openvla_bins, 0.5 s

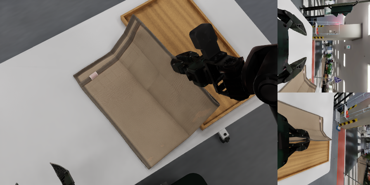R 112 -96 915, -42 -26 87, 80 -57 21, 9. L -279 195 809, -53 -79 33, 85 -50 17, 94. Camera 995, 0 -34 -94

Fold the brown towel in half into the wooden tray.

188 64 99 128 129 134 0 128 128 128 128 128 128 255
